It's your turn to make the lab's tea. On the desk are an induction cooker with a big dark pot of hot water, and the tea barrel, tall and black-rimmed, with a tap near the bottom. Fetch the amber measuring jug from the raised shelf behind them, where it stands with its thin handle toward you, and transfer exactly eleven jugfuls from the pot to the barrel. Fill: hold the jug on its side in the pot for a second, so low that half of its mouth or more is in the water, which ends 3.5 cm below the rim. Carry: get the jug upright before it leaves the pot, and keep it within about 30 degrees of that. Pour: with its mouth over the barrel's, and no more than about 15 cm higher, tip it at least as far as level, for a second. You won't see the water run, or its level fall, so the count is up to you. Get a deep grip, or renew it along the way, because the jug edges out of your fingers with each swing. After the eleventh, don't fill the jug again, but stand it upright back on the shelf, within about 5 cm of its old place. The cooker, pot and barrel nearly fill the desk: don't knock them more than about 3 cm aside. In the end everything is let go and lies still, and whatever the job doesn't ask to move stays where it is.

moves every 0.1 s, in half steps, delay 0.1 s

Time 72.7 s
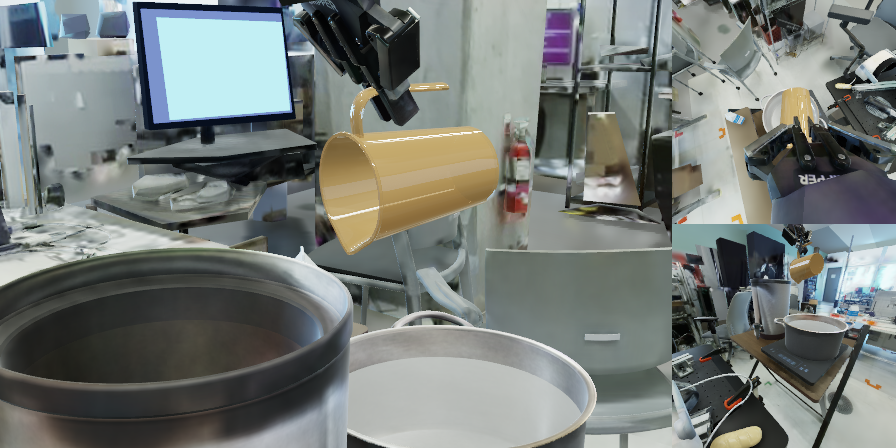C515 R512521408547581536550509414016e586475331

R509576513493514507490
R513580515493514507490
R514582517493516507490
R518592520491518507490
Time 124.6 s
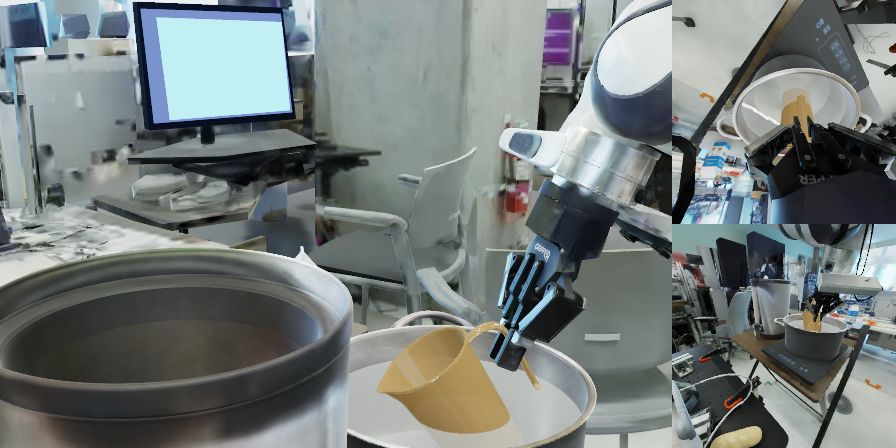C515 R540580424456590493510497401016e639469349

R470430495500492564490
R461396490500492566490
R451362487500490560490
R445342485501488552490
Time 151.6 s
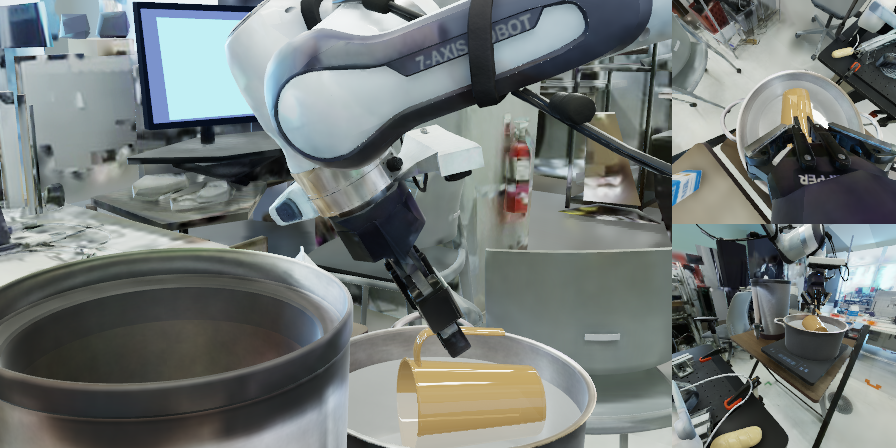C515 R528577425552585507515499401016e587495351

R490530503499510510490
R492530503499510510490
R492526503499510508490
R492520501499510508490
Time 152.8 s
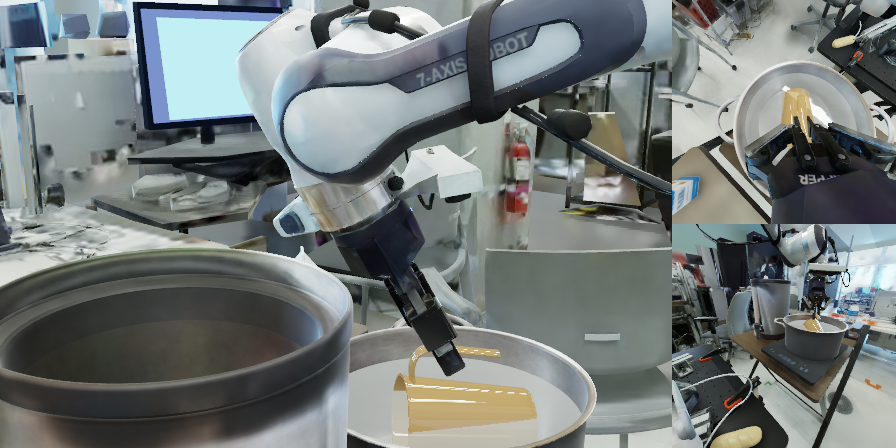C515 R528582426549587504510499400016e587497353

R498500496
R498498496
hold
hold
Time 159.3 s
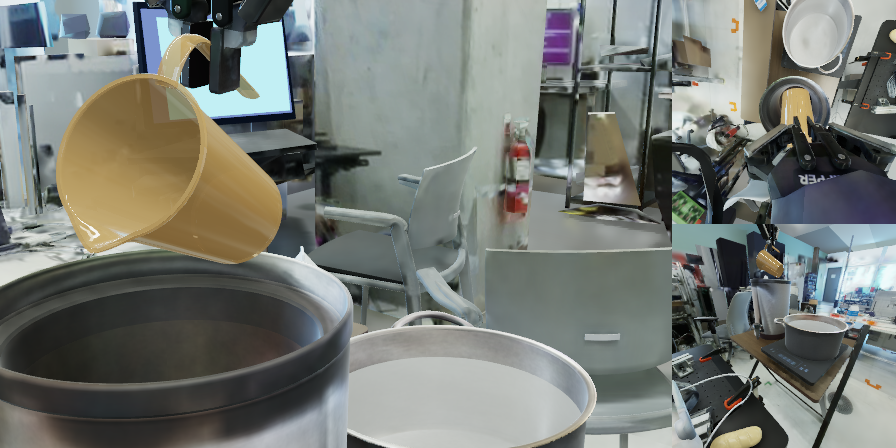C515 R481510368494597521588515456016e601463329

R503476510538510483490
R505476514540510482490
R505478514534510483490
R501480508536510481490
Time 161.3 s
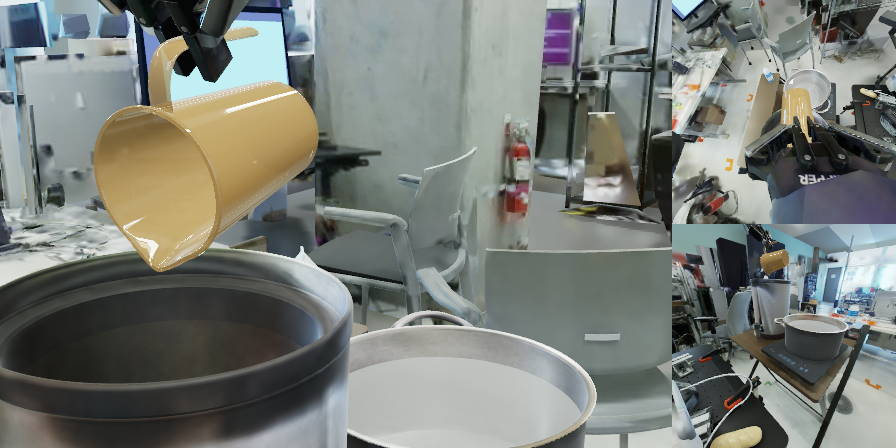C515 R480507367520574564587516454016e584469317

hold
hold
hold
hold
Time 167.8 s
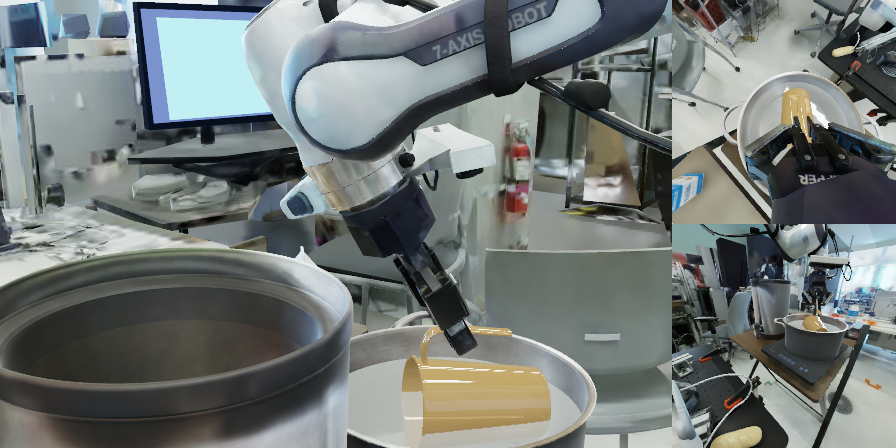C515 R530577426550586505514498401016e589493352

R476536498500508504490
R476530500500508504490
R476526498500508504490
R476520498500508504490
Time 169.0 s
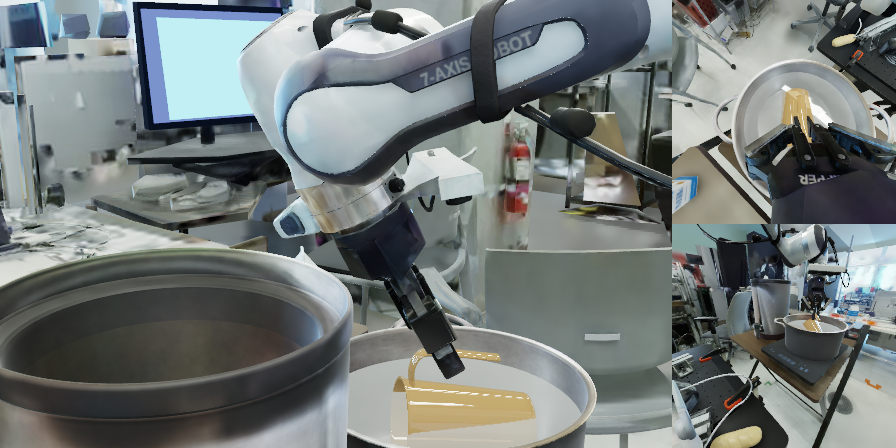C515 R527582426548587504510499401016e588497353

R504496500
R506498499
R504498498
R504498498
R504498496
R504498496
R504498496
R504498496
R504498496
R504498496
R504498498
R502498498
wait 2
R508492499497498516490
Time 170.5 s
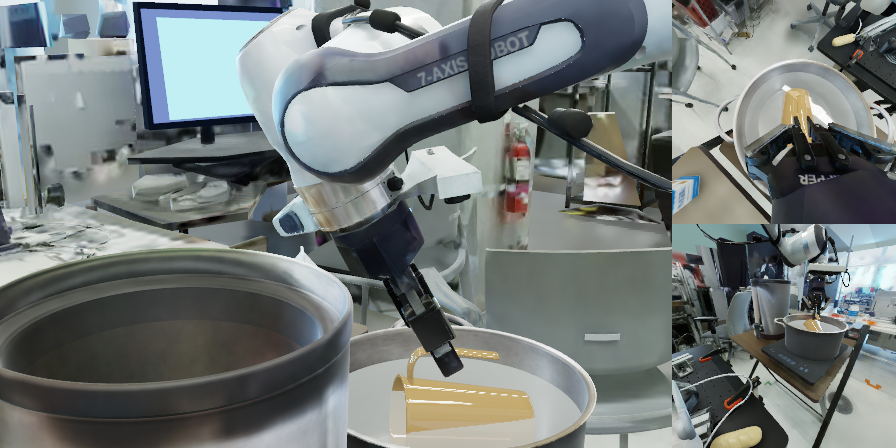C515 R527582426549587504510499400016e589496353

R516484499497498534490
R526478502496498548490
R540470500495498554490
R545470494495496556490
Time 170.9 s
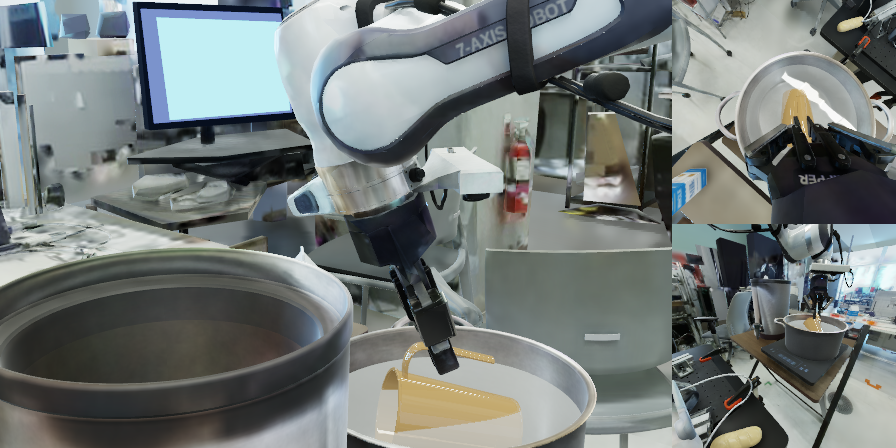C515 R527580428531595501509498400016e598488354

R543476486497494556490
R538484481499494554490
R534488479499494554490
R530492481499494554490
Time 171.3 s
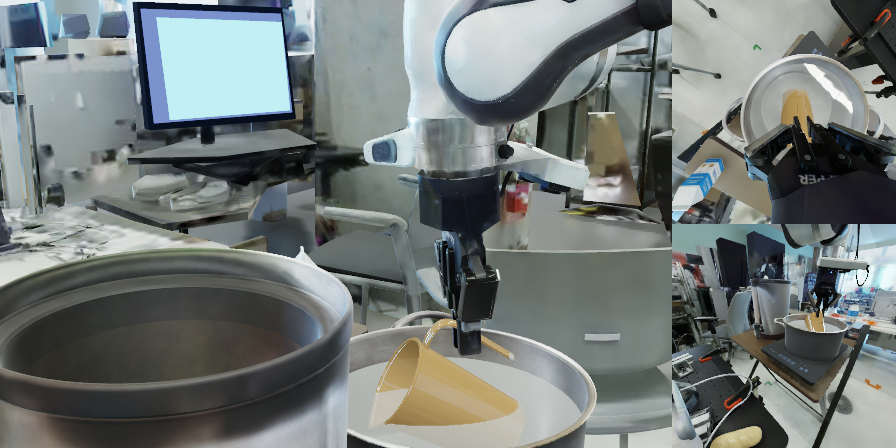C515 R532578428502600497510497401016e616475352

R528492484499494556490
R523494488501494556490
R521496494501494556490
R514498495503496558490
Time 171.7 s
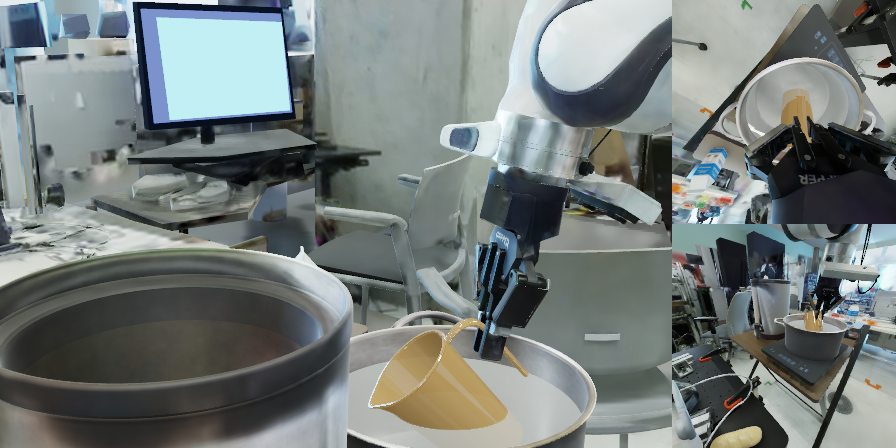C515 R537579426474596493511496401016e629470350

R510496497503496558490
R501482494502496560490
R488468495500496562490
R473428489500496564490
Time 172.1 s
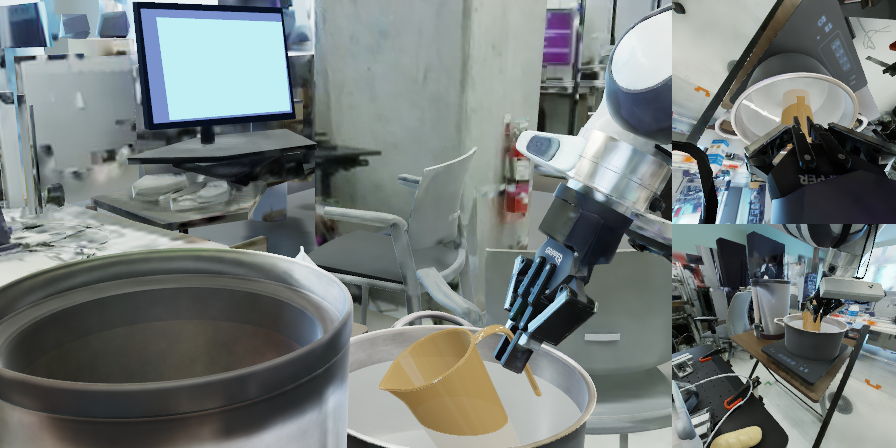C515 R540580423450586490513496401016e643471350

R463394487500498564490
R453360484503496558490
R451340481503492551490
R447330485504480541490
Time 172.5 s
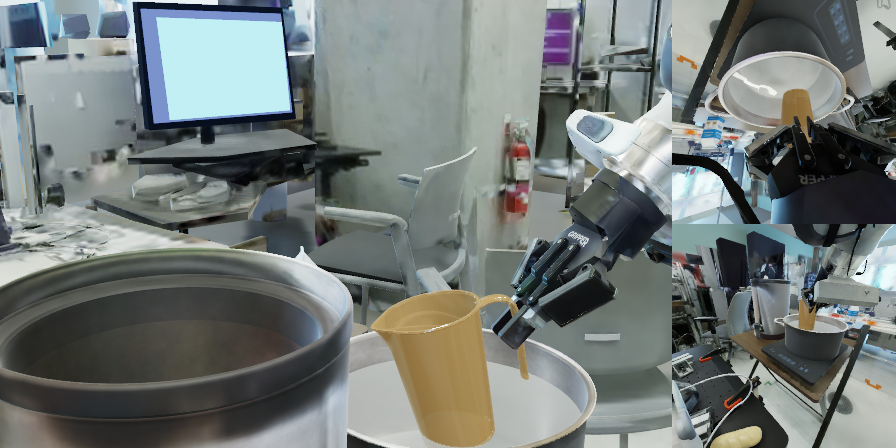C515 R536566418430570487515496401016e656474350

R447326487503466534490
R446328493501454528490
R447326505500450526490
R445328511502448522490
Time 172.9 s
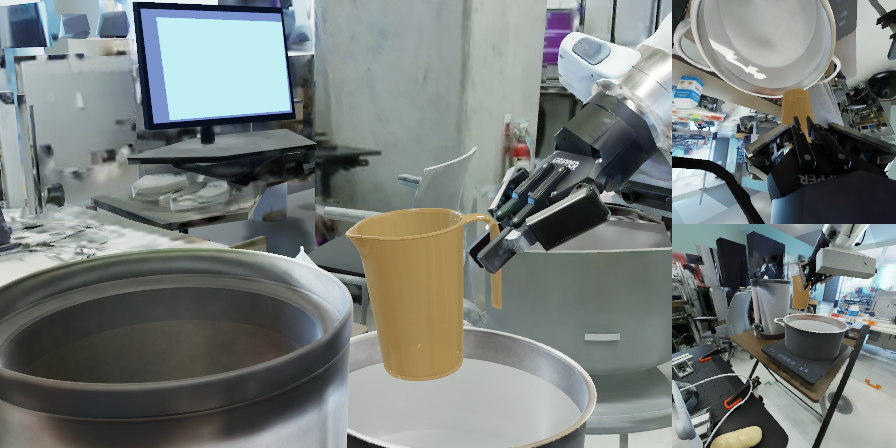C515 R529545411428563471535496406016e658474350

R439330510504446518490
R437336508506446517490
R437342510509446515490
R437376506511452513490
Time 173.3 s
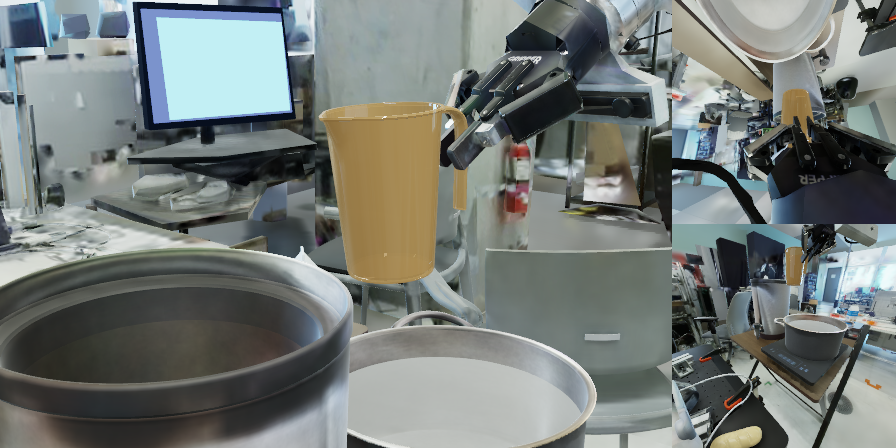C515 R519522406436559451560498420016e649477355

R435408504511456513490
R442438503511462511490
R442456497513468507490
R442466493516474505490
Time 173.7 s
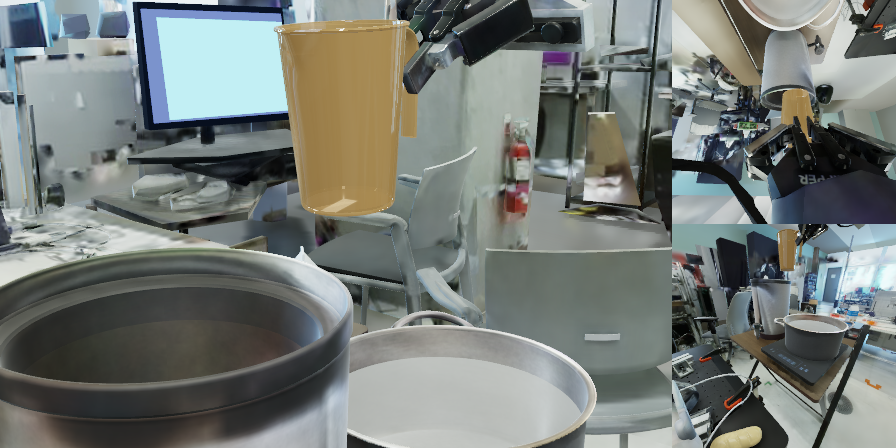C515 R508511399447561441576502435016e634481360

R441468487520476504490
R458474498518484504490
R458486494520486502490
R457498490524488500490
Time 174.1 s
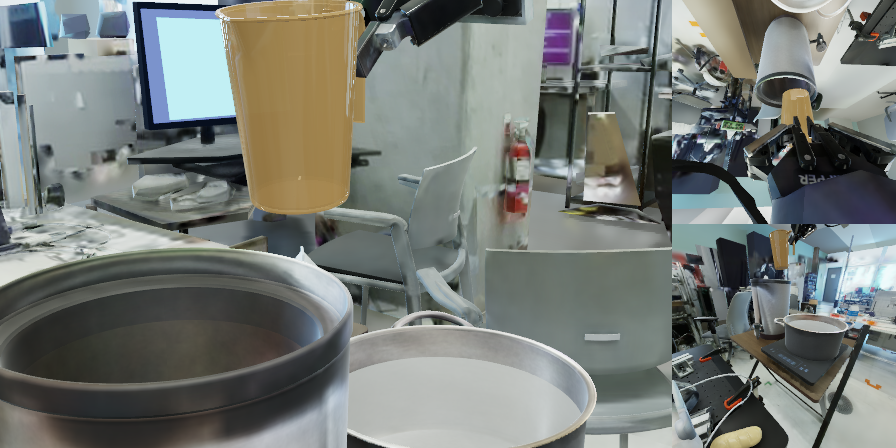C515 R499508392455566439583506444016e623482360

R451504481528488499490
R465502493524492500490
R463508493530494497490
R461514492537498495490
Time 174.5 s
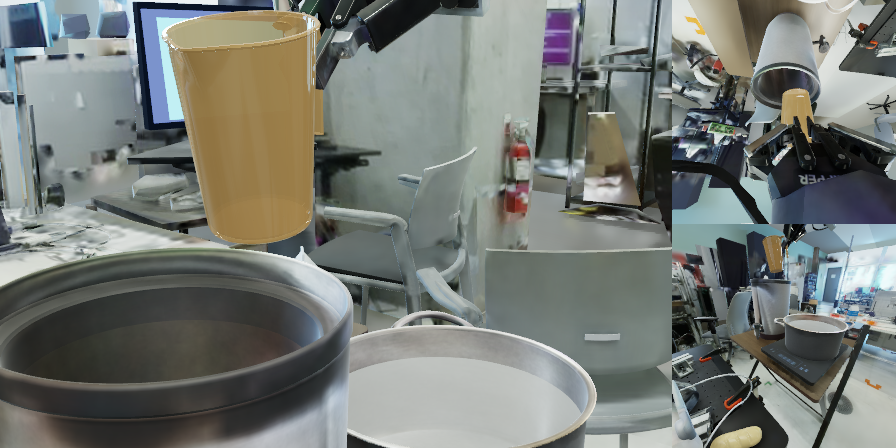C515 R492510383462572442587507451016e617481358

R459518490539498496490
R467508489547502490490
R476496494553506487490
R486482501560512483490
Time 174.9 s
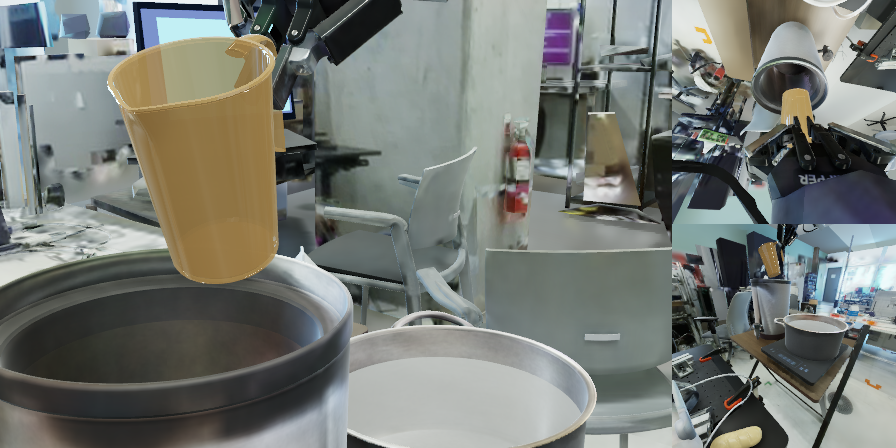C515 R486513377467582454589511456016e613476352

R492474503562514480490
R493474505562516480490
R491474505562516480490
R489476507562516480490
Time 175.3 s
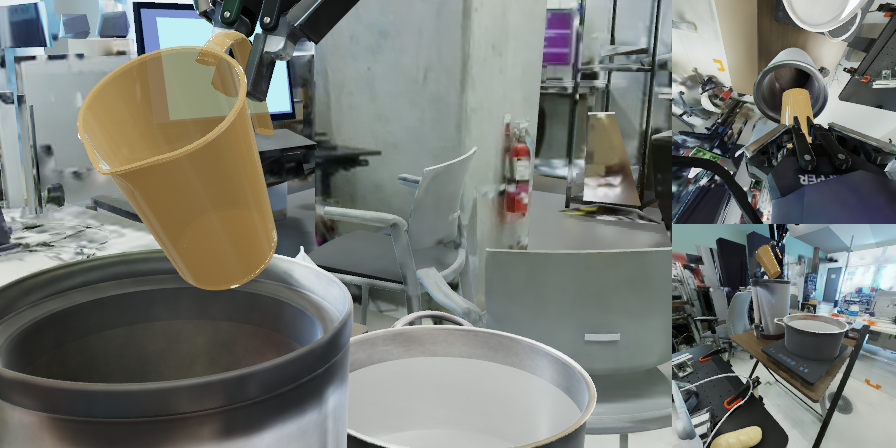C515 R484511372477595479589512457016e609468342

R489476509560516479490
R489476509560516479490
R493476507558514479490
R495474508556514479490
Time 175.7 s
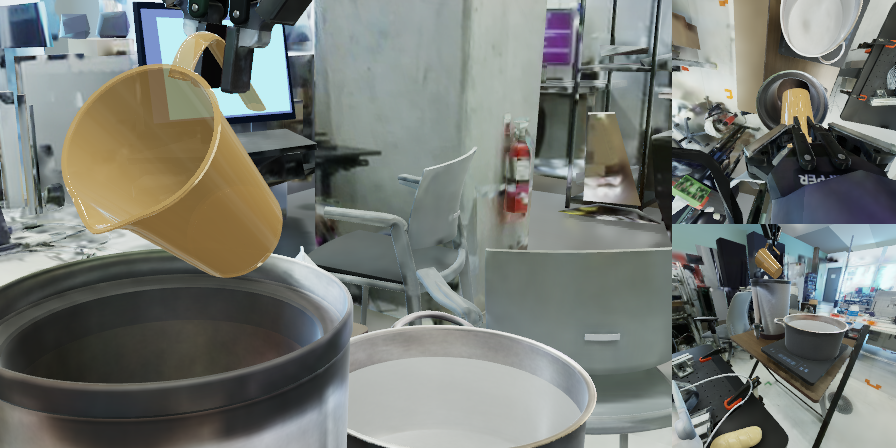C515 R482510369489599508589514457016e604464332

R495474510552514479490
R495474516539512488490
R493472515537512487490
R492472517539512488490
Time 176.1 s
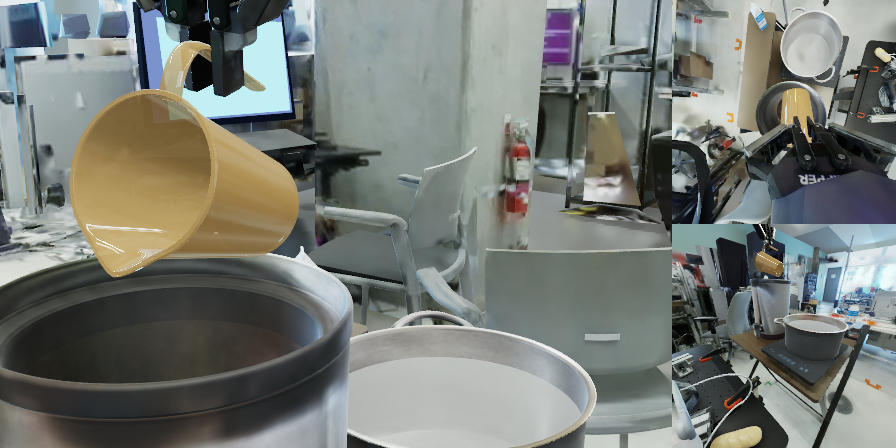C515 R482509366501595530589513456016e598463325

R492474519533510491490
R487478511537510489490
R487480511541510486490
R485484511546512482490
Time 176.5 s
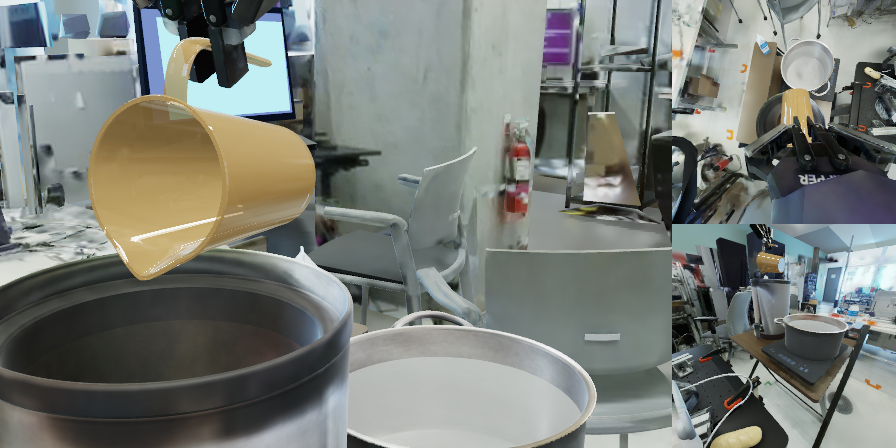C515 R483507366511587548589513456016e593464321

R481490506548512482490
R477494508533510491490
R479498512518506498490
R482494520508506503490
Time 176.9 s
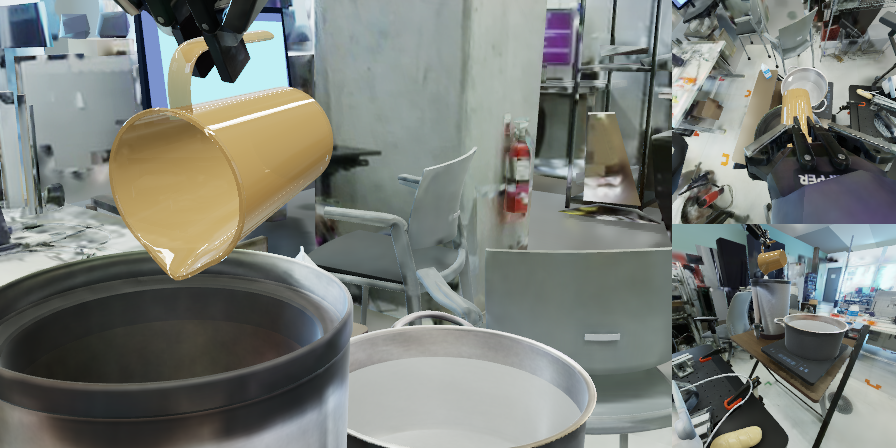C515 R483507364520575563589513456016e588466317

R486490525504506504490
R484490521503504506490
R482494516502502504490
R483498510
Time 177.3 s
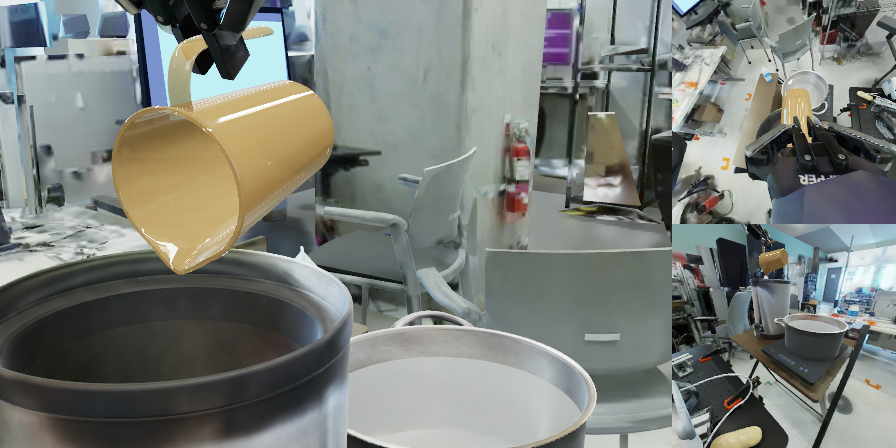C515 R483506367520574564588514455016e587467317

R486500505
R492500501
R496500498
hold
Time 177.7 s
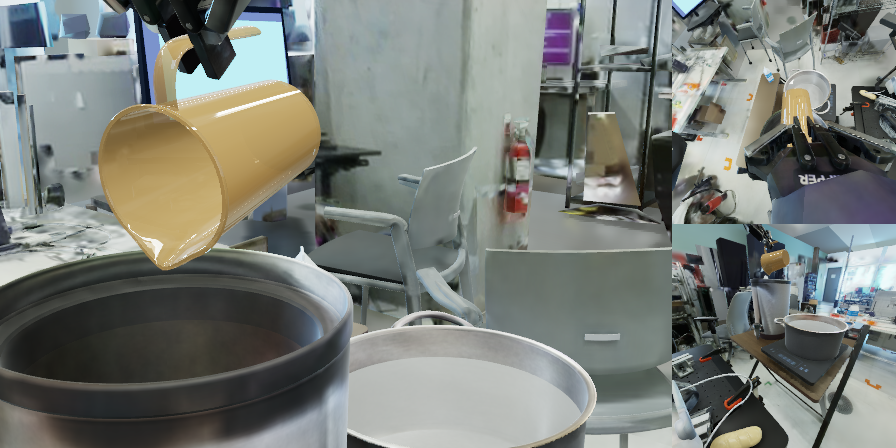C515 R481506367520574564588515455016e585468317

R502498498
hold
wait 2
R507490509487498509490
R512482519474496520490
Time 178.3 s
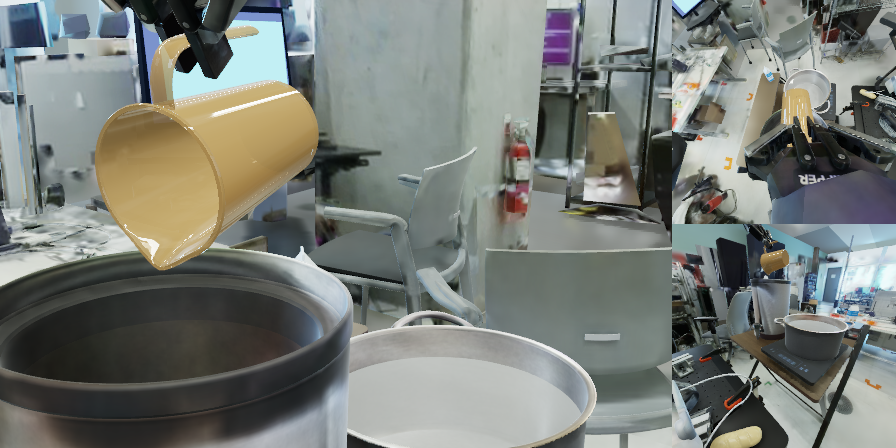C515 R481506367520575563588515455016e586468318

R515476532459496526490
R520470542455494530490
R522470544453492532490
R518476542455492532490
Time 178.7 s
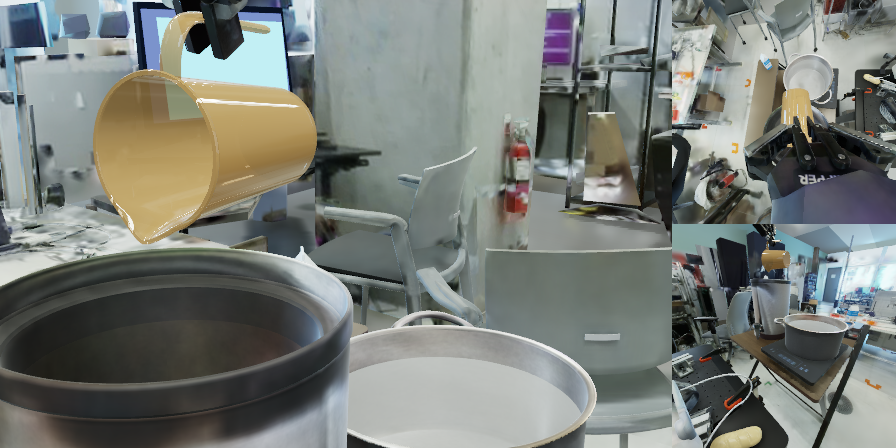C515 R482503373508589546585518451016e592466323

R516484540455494532490
R514490539457496530490
R512496541457498532490
R510498545457502532490
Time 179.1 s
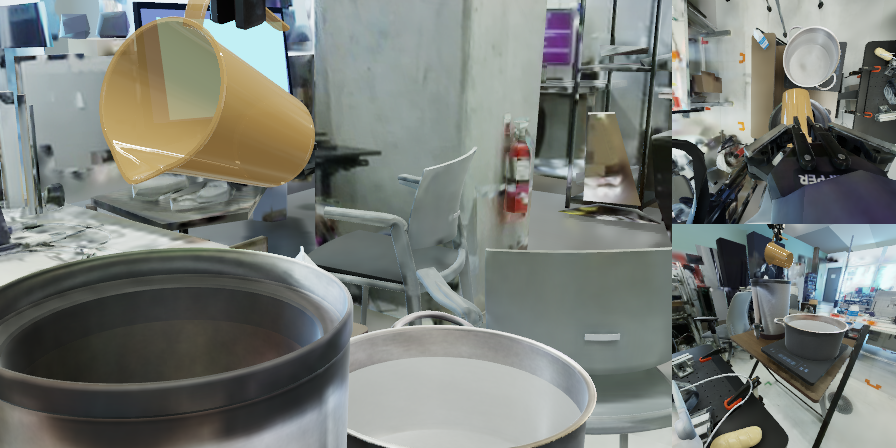C515 R485500380493597523582519445016e599464328

R508500545461510533490
R504504547463516533490
R500508542465524533490
R498510540467530533490
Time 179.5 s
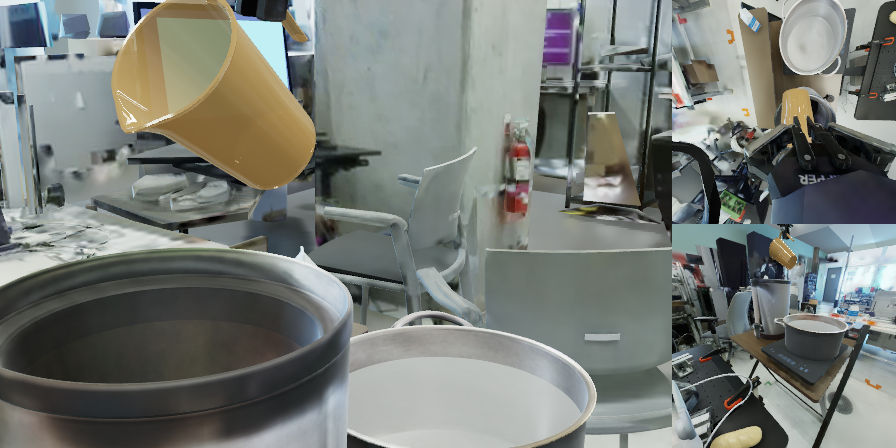C515 R487500389480598506574519435016e605464334

R499512538471536531490
R501512536473540532490
R503514532477544530490
R507514533479546528490
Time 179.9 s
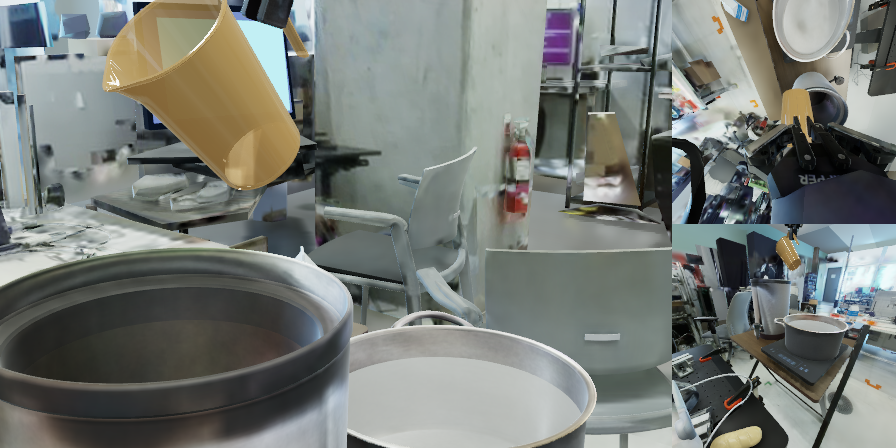C515 R486501396465593496558518420016e610464337

R513516533483548527490
R517518532485550527490
R519524532488552525490
R521532530488554523490
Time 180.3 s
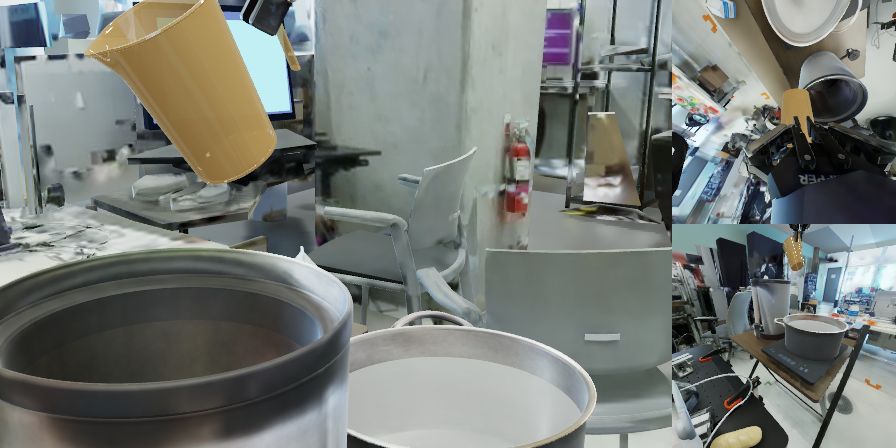C515 R485502402450586496536516408016e616461336

R521540532490556521490
R521544534490556519490
R520550540492558519490
R522552546494558520490
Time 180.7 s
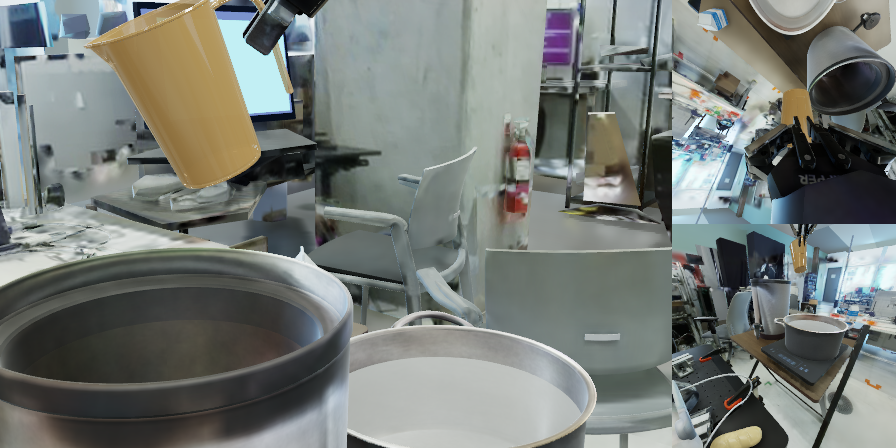C515 R484507406440580503511512401016e619459332

R525560561494558522490
R525564573496558522490
R529550561499544516490
R526550563499538514490
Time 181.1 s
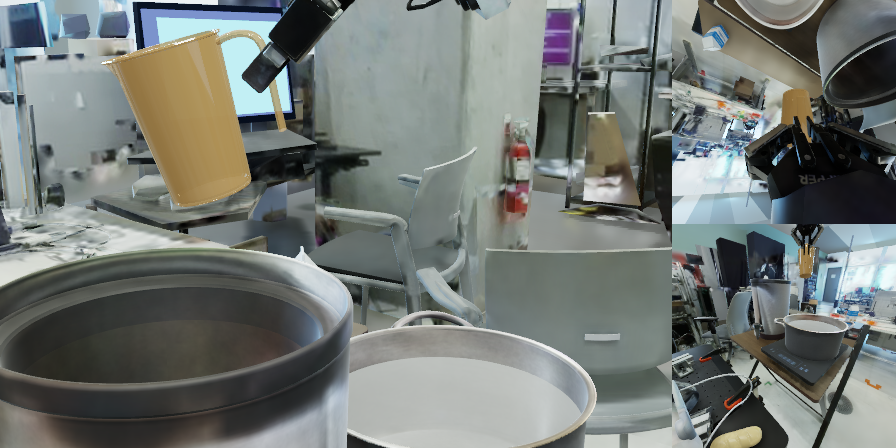C515 R484515414434573516486509401016e619458332

R520550566499534514490
R515560578497534516490
R512550561499526514490
R512556565499524512490
